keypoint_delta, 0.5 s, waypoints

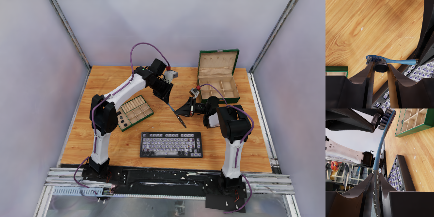R 55 833 476, -98 -2 17, 3 96 27, 9. L -1 809 536, 53 84 12, 65 -31 -69, 19. Camera 954, -2 86 51, 100 3 0

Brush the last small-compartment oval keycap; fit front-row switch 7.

R500500500500508503500491499 L501499499486506514511494488
